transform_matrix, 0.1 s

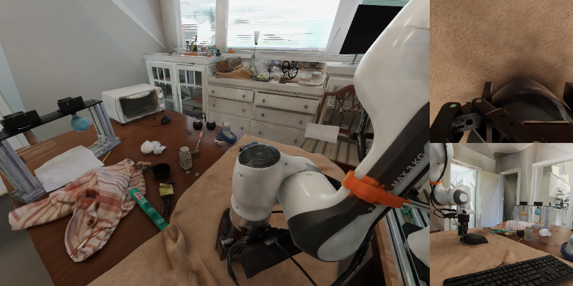R 462 275 25, 0 -1 -100, 60 80 0, 82. Camera 396 524 544, 45 -72 -53, -85 -53 0
matrix: -0.798 0.603 0.002 0.462 0.603 0.798 -0.008 0.275 -0.006 -0.005 -1.000 0.025; gripper: 0.082

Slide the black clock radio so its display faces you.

matrix: -0.895 0.447 -0.002 0.457 0.447 0.895 0.001 0.228 0.002 0.000 -1.000 0.031
